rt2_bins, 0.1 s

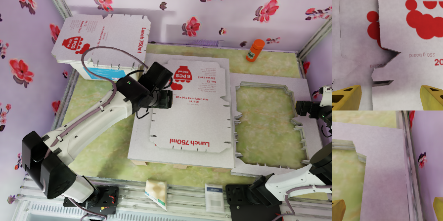R 339 -590 91, 73 -19 -65, -11 -98 16, 88. L 333 42 173, 44 -18 -88, -17 -98 12, 58. Camera -6 10 803, 41 1 -91, -1 -100 -2

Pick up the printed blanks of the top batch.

0 128 138 135 134 123 125 29 128 128 125 128 128 128 97
